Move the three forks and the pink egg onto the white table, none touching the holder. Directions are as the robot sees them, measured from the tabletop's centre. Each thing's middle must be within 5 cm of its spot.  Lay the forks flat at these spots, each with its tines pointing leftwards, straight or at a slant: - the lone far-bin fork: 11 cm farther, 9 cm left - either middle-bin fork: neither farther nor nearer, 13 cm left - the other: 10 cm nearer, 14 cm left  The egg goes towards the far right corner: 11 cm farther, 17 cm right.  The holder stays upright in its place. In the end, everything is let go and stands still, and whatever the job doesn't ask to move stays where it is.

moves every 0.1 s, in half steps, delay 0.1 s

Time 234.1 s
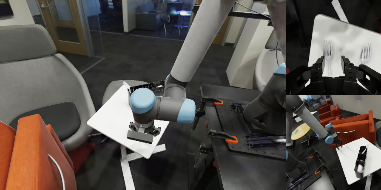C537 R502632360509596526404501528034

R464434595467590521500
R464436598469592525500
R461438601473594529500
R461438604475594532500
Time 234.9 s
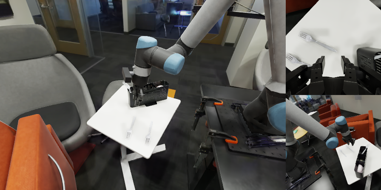C537 R489612396479598498489500599034

R462450611504592541500
R462454611509592540500
R463466610511572530500
R462474608509556522500
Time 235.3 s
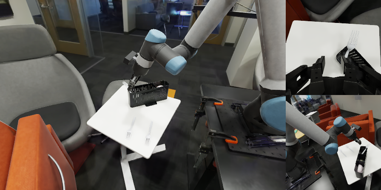C537 R482604415460589520544500590034

R470488585505526509500
R479498558503512503500
R493502528
R496500514
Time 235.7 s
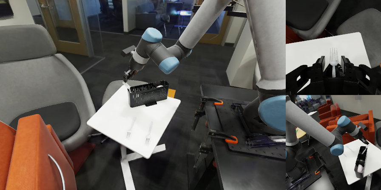C537 R477603426459587526554500584034

R501500504
R501500504
R501498504
R501498504
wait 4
R495510504498496501500
R490522506497492503500
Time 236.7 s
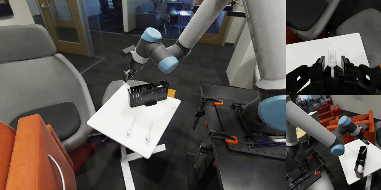C537 R477603427459587526554500584034

R483538507495490504500
R480544507494490502500
R483540507496494501500
R487530506
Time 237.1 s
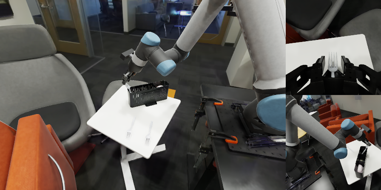C537 R474609428456587522549503587034

R494516502500500500466
R497508500500500500466
R500502497500500500468
R500504497500500500481
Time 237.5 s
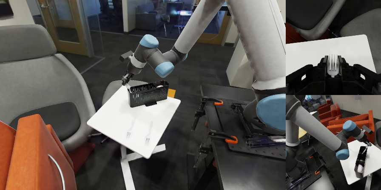C537 R473611429456587521548503587020

R500504497500500500480
R500502497500500500480
R500488500
R498474501
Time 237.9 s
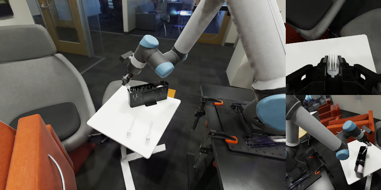C537 R473611429456587521548503587020

R494436511
R490408519
R489384523
R490384522
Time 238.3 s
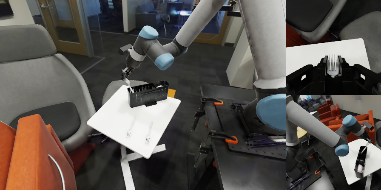C537 R472598431456588521548503587020

R493408517
R496436511
R498470504
R500484503
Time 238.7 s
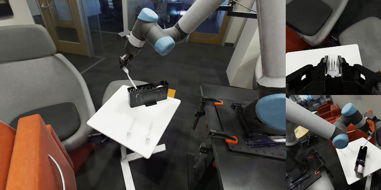C537 R471585433456588521548503587020

R500494503
R500494503
R500494503
R500494503
R500496503
hold
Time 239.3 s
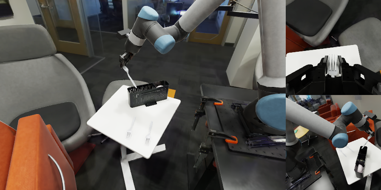C537 R471585433456587521548503587020

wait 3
R512500495499496498490
R523500490499492496490
R541504483495470486490
R548508479491450478490
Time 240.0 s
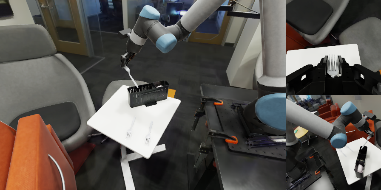C537 R474585432458589518543503590020

R554514477492428467490
R554516477494418463490
R554522479500412457490
R555524481503412458490
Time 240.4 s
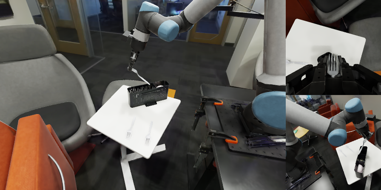C537 R484588428476597496496503600020

R554528482511412458490
R551530482515410460490
R548536482524410463490
R548538482526410466490
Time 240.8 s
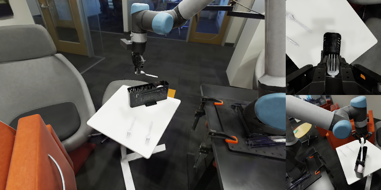C537 R494592425503600500444501583020

R545540482532410469490
R544542483534410472490
R542544484538410480490
R542546484539412484490
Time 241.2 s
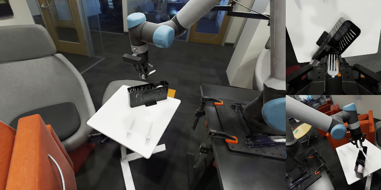C537 R502598423512596527408500540020

R539546484537418491490
R535546482536426495490
R541562480523450499490
R547576478514470498490
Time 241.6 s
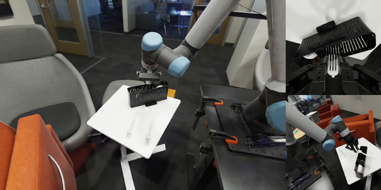C537 R508606421496587550400499494020

R542578481504490499490
R531568486
R515546492
R509534495
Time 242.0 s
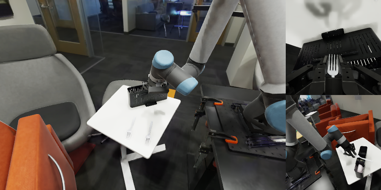C537 R514618418494586551401500490020

R505518496499500498514
R503510497499500498513
R503504497500500500513
R502504499500500500506
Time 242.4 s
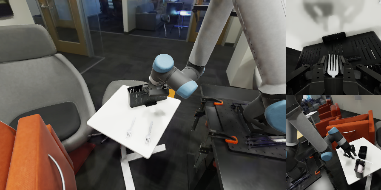C537 R514619418495586551401500490033

R502504499
R502504499
R503502497
hold
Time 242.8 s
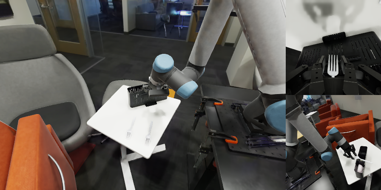C537 R514619418495586551401500489033

hold
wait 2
R500486500
R498472501
R498448515485500498500
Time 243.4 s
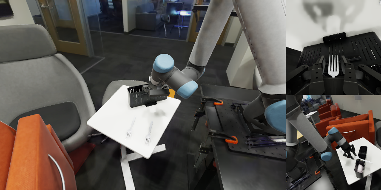C537 R514618418495586551401500489033

R497434530468500496500
R494432551438500493500
R492442560420500493500
R489456576403500492500
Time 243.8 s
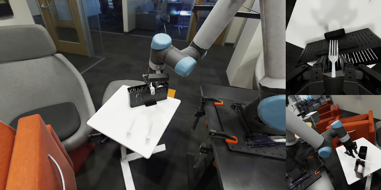C537 R514608425499598520401501489033

R491464580399500491500
R489476587397500489500
R490484589397500489500
R489496590399500491500
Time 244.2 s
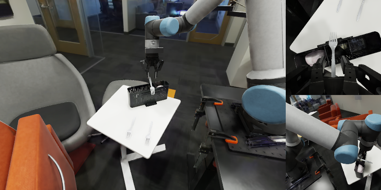C537 R512603440505590457401501489033

R490502586399500491500
R492518579418500492500
R494528572435500493500
R497538545466500495500
